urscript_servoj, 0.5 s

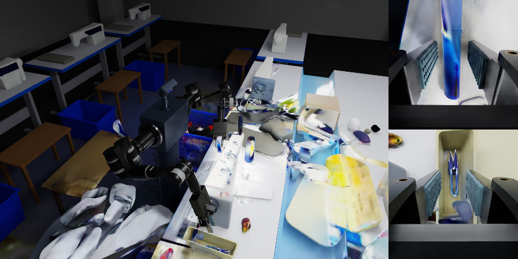R joints 27 38 -47 92 97 -10, 632 -570 175, 34 4 -94, 10 -100 -1, 30. L joints -20 49 -105 72 -99 -5, 352 204 16, 0 0 -100, 86 50 0, 35. Torso joints 0. Base. Camera 944 -1358 1285, -37 74 -56, 89 45 0
servoj([0.4733, 0.6609, -0.8249, 1.5982, 1.6997, -0.1702]) # right
rq_move(165) # right
servoj([-0.3460, 0.8563, -1.8242, 1.2632, -1.7235, -0.0908]) # left
rq_move(148) # left
set_torso([0.000])
set_base([0.000, 0.000, 0.0000])

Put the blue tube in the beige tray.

rq_move(163) # right
servoj([-0.3430, 0.8529, -1.8258, 1.2635, -1.7208, -0.0896]) # left
rq_move(164) # left
set_base([0.000, 0.000, -0.0005])
